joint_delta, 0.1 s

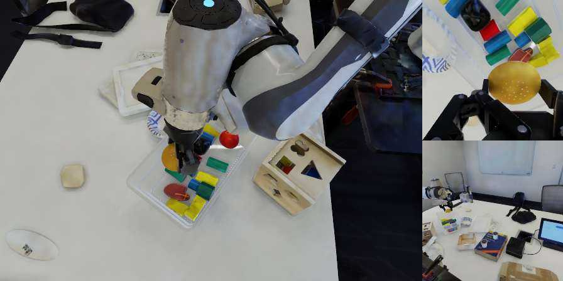R joints 33 51 -6 -94 6 158 -1, 651 338 162, 21 8 -97, -41 91 -2, 72. Camera 557 542 647, 4 -45 -89, -100 -7 -1

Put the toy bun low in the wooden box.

R483426501377518546500460
